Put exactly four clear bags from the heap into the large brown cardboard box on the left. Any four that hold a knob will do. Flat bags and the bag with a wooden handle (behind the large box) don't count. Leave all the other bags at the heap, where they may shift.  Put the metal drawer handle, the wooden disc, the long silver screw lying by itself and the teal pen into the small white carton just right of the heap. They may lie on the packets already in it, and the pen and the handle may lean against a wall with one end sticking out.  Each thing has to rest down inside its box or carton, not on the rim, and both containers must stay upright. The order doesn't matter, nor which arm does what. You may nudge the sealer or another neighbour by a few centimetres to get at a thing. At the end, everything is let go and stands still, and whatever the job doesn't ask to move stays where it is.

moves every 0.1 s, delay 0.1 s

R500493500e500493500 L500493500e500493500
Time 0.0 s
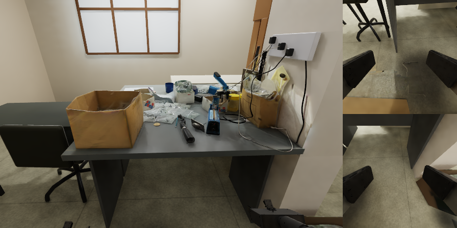C524 R599672380500565576600500500086e606634255 L398684363498565576600503500086e396637237 E500524

R500487500e500486499 L504485502e501486501
R500483499e500483499 L504481502e501483501
R500482499e500483499 L502482501e501483501
R500483500e500483500 L502483500e501483500
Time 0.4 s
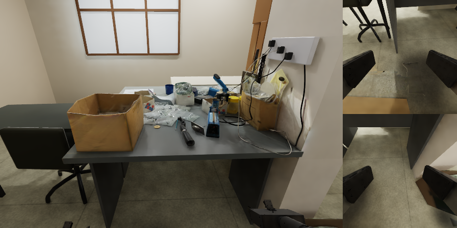C524 R602671373501566575600500498086e607633249 L401683360499565576600503499086e397636234 E500524

R500483500e500482500 L502482501e501482500
R500483500e500482500 L502482501e500482501
R500483500e500483500 L502481501e500483501
R500483500e500483500 L502482501e501483501
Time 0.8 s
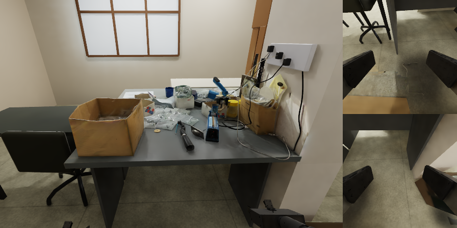C524 R598671375501566576600500499086e603634251 L397683361498565576600503500086e394637234 E500524

R501483500e500482499 L503482501e501482501
R500483500e500482499 L503482501e501482501
R500482499e500483499 L502482501e501483500
R500482499e500483499 L502482501e500483501
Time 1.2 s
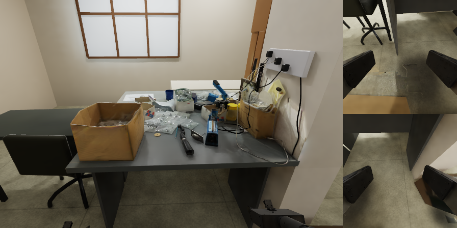C524 R599673378501566575600500498086e604635254 L398685365499565576600503499086e394638239 E500524

R500483500e500483500 L502482500e500483500
R501483500e499483500 L502482500e501483500
R501483500e500482500 L503482501e501482501
R500483500e500482500 L503482501e501482501
